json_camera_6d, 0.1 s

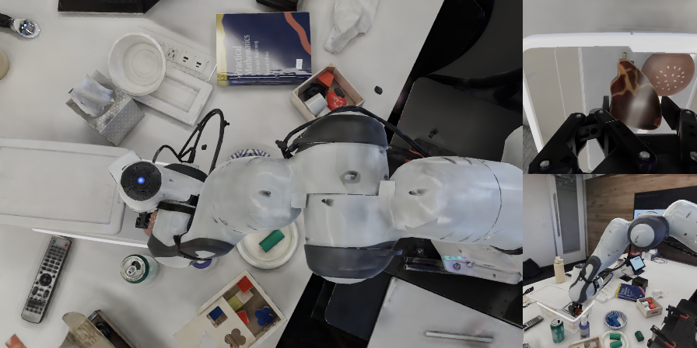R -268 64 1219, -17 15 97, -13 98 -18, 62. Camera 1264, 0 -20 -98
{"arm": {"position": [-0.268, 0.064, 1.219], "rotation": [0.977, 0.157, 0.145, -0.130, 0.975, -0.178], "gripper": 0.062}}

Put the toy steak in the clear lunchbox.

{"arm": {"position": [-0.272, 0.073, 1.231], "rotation": [0.973, 0.172, 0.154, -0.139, 0.969, -0.203], "gripper": 0.074}}
